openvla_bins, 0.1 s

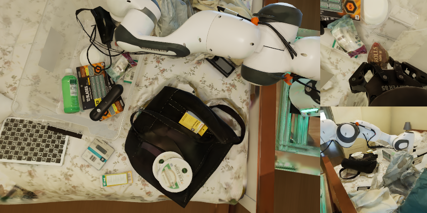R -147 -313 1018, -7 10 99, -30 -95 7, 54. Camera 1038, 0 -13 -99

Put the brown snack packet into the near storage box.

128 128 128 129 128 128 211
